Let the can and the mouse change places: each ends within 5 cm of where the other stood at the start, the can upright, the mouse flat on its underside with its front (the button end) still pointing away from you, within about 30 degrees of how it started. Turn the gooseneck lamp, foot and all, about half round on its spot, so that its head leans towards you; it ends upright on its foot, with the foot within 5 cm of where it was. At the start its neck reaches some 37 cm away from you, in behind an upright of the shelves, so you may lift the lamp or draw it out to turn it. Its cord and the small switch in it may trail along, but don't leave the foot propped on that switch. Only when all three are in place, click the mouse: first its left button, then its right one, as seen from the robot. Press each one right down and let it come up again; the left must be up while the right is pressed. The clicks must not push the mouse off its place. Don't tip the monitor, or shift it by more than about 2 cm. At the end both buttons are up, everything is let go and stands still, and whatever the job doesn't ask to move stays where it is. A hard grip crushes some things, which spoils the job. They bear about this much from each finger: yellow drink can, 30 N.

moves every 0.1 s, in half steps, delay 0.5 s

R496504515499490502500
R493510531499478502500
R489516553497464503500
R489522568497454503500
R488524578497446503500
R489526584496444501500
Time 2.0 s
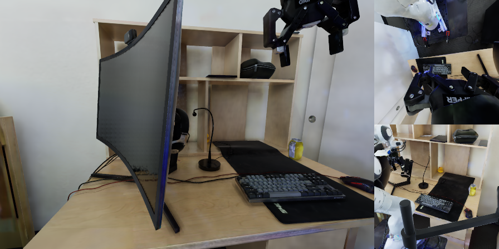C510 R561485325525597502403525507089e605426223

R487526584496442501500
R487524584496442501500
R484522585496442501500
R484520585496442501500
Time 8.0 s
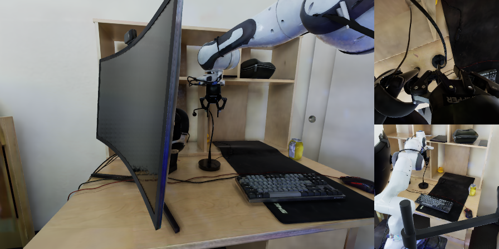C510 R535525447503599511598500479049e581461329

hold
R502526499
R506552500498504499500
R506578500
R505596504
R503576505
R501560502
R499546502502506501500
R500532500504506501500
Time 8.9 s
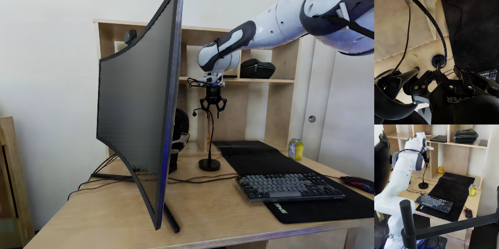C510 R535530446503600510598499479049e582462330

R499524502504506501500
R499516502504506501460
R499510502504506501460
R499506502504506501460
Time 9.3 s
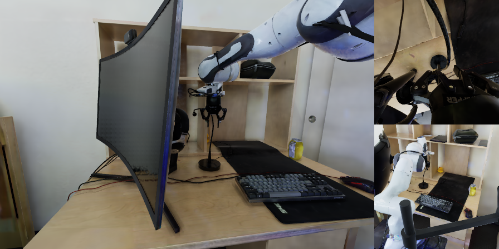C510 R536540447503600509598499479049e582464331

R499506502504506501464
R499506502504506501473
R499506502504506501483
R500506500502506501491
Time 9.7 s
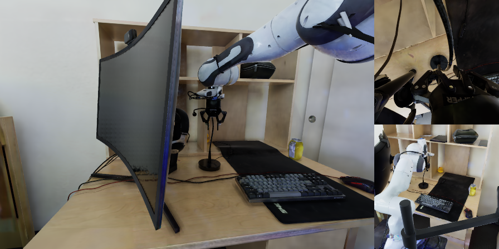C510 R536543447503600508598499480041e582465331

R501506498501506502491
R501506498501504502491
R501506498
R500506500
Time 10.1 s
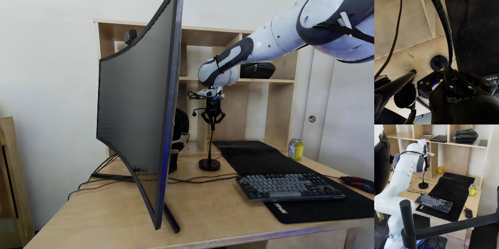C510 R536543447503600509598499479009e582465331

R500506500
R500506500
R501486490
R504468480
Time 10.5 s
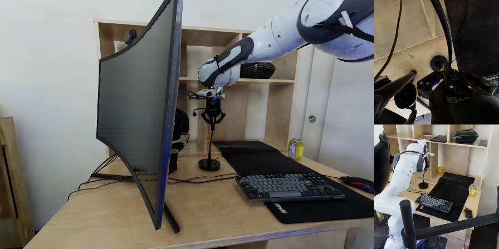C510 R536543447503600509598499478009e582464331

R503456474
R505442468
R503442474
R504444480
R501446488
R503452490
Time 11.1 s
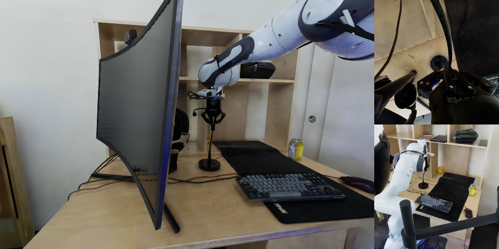C510 R536543446503599510598499478009e583463330

R502454494
R502454494
R499458496
R500468494
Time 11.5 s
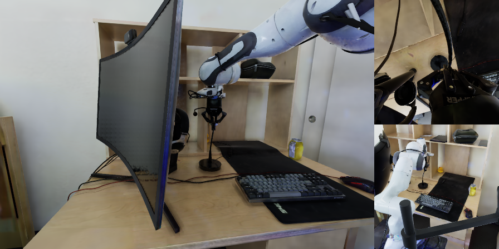C510 R536541444503600509597499477009e583460329

R500484494
R500500494
R499510496
R499510498
